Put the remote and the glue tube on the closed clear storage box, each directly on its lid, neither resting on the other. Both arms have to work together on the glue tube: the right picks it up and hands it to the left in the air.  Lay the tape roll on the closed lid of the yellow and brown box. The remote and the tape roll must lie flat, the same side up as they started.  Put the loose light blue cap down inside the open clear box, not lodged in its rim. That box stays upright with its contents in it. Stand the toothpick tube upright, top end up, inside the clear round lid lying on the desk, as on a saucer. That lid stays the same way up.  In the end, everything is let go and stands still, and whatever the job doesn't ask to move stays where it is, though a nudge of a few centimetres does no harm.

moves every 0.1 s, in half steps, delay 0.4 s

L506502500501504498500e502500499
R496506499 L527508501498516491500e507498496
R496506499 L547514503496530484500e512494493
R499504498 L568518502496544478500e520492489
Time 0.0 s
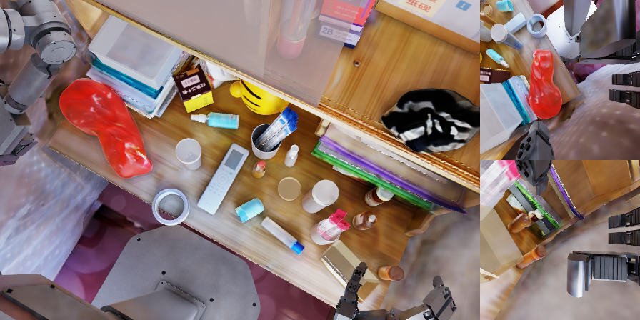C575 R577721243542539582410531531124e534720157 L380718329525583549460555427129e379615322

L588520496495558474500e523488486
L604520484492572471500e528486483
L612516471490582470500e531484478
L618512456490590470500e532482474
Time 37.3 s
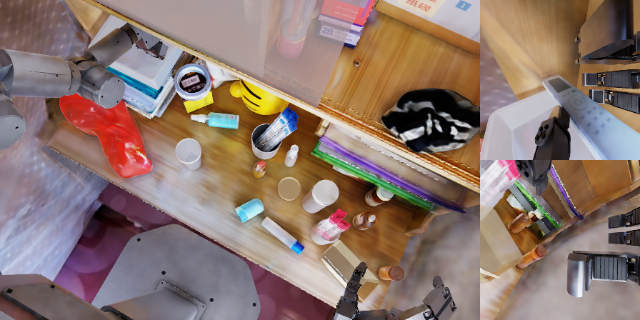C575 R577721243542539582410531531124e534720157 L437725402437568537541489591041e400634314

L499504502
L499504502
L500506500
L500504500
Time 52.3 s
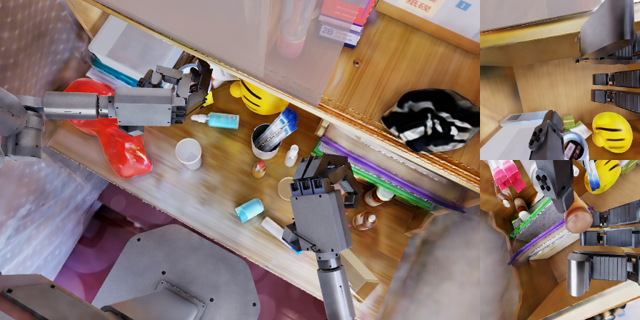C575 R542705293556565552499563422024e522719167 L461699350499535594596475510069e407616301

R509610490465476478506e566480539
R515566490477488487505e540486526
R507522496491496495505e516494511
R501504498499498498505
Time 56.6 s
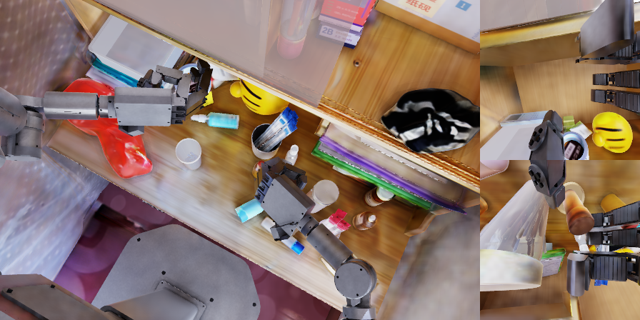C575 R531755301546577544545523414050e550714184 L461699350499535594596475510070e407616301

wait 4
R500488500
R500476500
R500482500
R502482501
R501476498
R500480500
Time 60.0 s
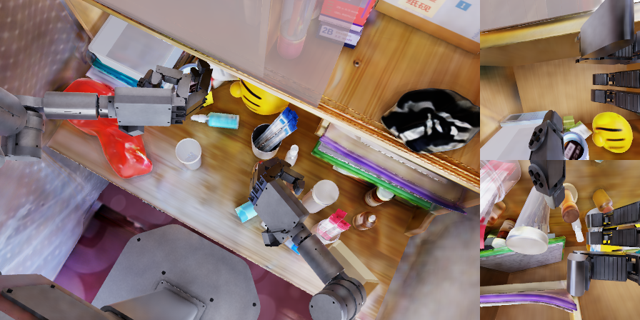C575 R527743297552573544538526411051e543718176 L461699350499535594596475510070e407616301

hold
hold
hold
R485514496e481504493
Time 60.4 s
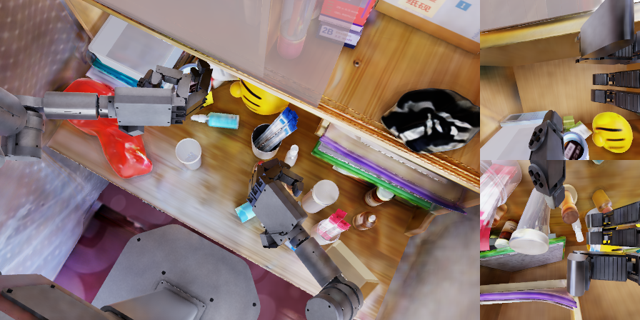C575 R527742296553573544537527411051e542718174 L461699350499535594596475510070e407616301

R449546482499502496500e440510477
R412572465498502491500e401510460
R394576456499502489500e381502452
R404558458498502491500e389492458
R438532470e428490474
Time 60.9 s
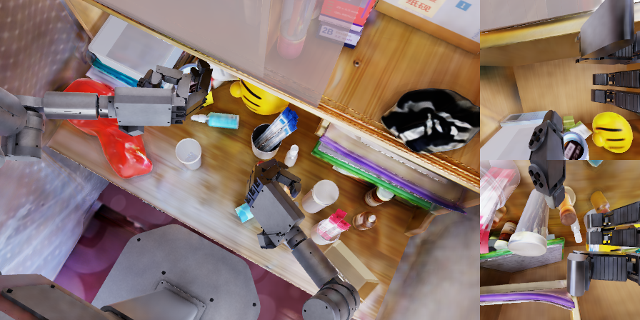C575 R524744295554572544537527411051e537719173 L461699350499535594596475510070e407616301

R475512487e472494488
R496502499
hold
hold
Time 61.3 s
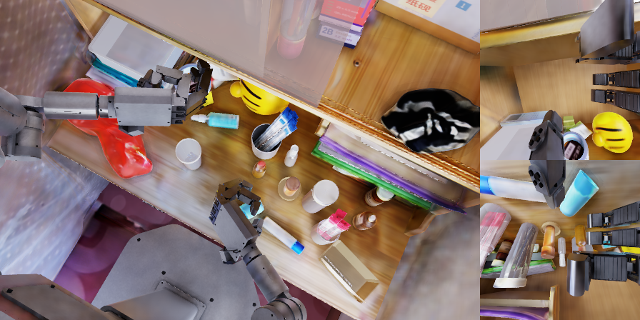C575 R504759286558569543538523410051e517719165 L461699350499535594596475510070e407616301

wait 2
R499506502501504496516
R501512502500506494516
R501510504500508494507
R499510504499506496500
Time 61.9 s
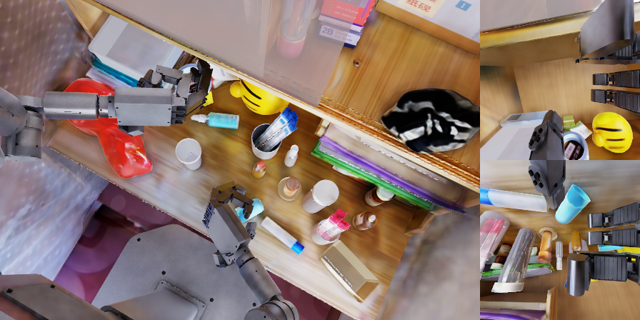C575 R501760285558569542538523410051e513718163 L461699350499535594596475510070e407616301

R499508504499504496500
R499508502499504496500
R501508502499504498500
R499508502499504498500
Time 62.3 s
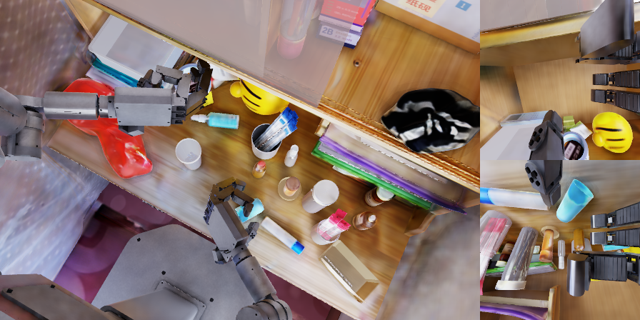C575 R502761286563566540535522409066e509717164 L461699350499535594596475510070e407616301

R499506502
R499506502501504498500
R501504502
R500504500
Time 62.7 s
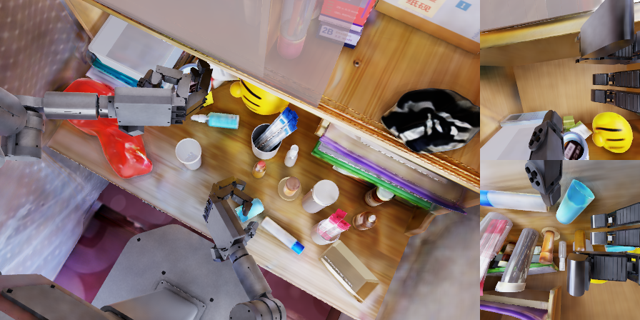C575 R502763287566565538533520408066e506716165 L461699350499535594596475510070e407616301

R500504500
R500504500
R500504500
R500504500
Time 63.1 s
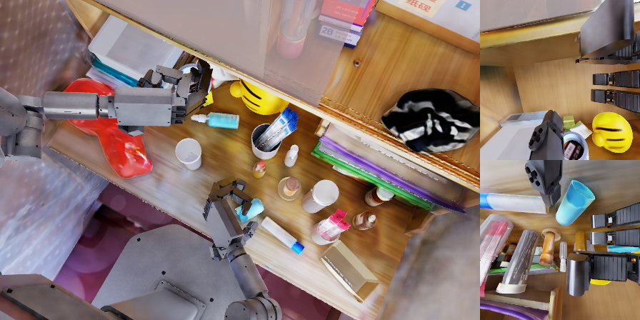C575 R502764288568564536531520407066e504716165 L461699350499535594596475510070e407616301

R500506500
R500506500
R500504500499502498500
R500504500
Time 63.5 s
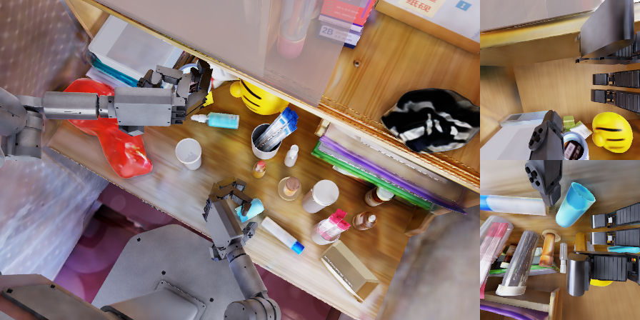C575 R502765287568564536531520407066e504716165 L461699350499535594596475510070e407616301

R500504500
R500504500
hold
hold
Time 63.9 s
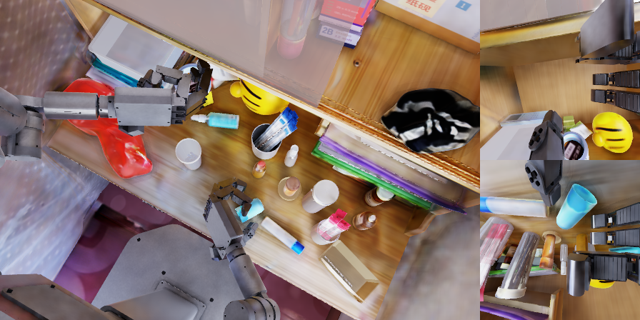C575 R502766287569564535530519407066e504716165 L461699350499535594596475510070e407616301

hold
hold
R498502499e504502499
R497504497e501500498
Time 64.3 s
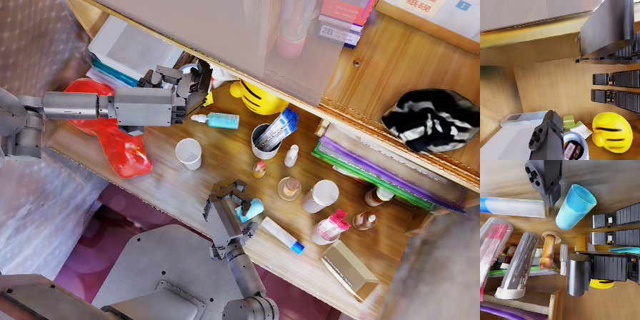C575 R502767287569563535530519407066e504716165 L461699350499535594596475510070e407616301

R495506496e499500498
R496504499e500500500
hold
hold
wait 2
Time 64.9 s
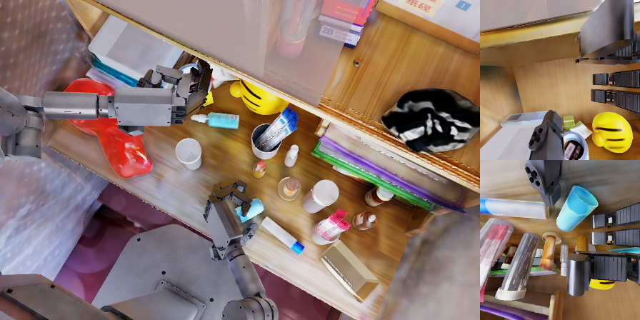C575 R502767287570563535530519406066e504716165 L461699350499535594596475510070e407616301

R500500500500500500464
R500500500500500500464
R500500500500500500508
hold
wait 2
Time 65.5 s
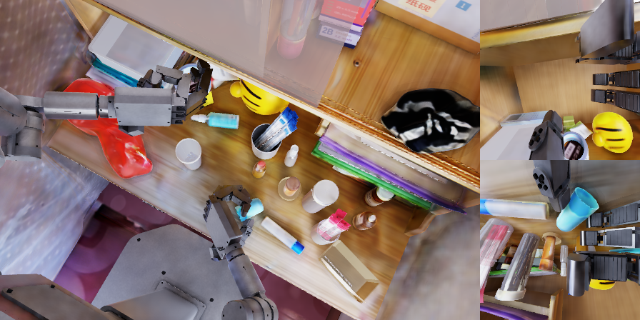C575 R502768287569563535530519406033e504716165 L461699350499535594596475510070e407616301

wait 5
R500498500e501500498
R504492501503506503500e499500496
R507486504509512505500e496498491
R509478505511516505500e495498488
R513472504512520510500e494498486
R518466501516522511500e493496481
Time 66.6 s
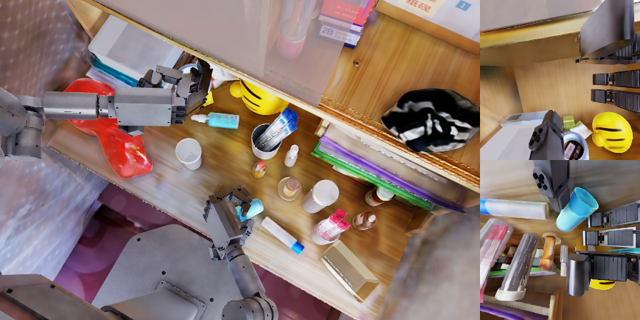C575 R502767287569563535529519406034e504716165 L461699350499535594596475510070e407616301

R521464498520526512500e491496479
R527460493519530514500e490494476
R532460484520534518500e488494476
R538456477521536514500e489494474
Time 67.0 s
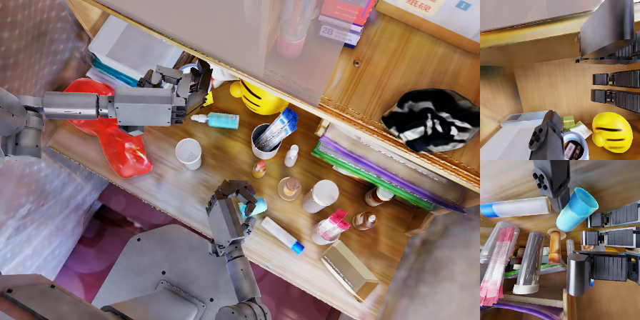C575 R505762288570565530513530406034e503715161 L461699350499535594596475510070e407616301

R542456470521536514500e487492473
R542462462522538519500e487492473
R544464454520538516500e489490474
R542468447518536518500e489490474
